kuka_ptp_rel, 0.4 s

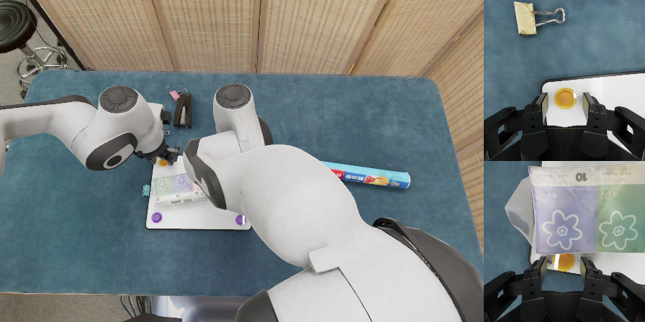R joints 33 38 -5 -106 5 144 143, 565 49 27, 0 0 -100, -29 96 0, 42. L joints 58 43 -53 -126 57 140 -83, 530 266 28, 0 0 -100, 3 -100 0, 42. Camera 249 -9 839, 36 5 -93, 13 -99 0

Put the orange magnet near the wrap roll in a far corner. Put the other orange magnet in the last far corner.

R: PTP_REL {A1 0.35, A2 -5.53, A3 -0.62, A4 -1.09, A5 -0.56, A6 -4.44, A7 0.33}
R: GRIP(42.3)
L: PTP_REL {A1 5.75, A2 -4.72, A3 -7.32, A4 -1.74, A5 -6.01, A6 -3.19, A7 3.68}
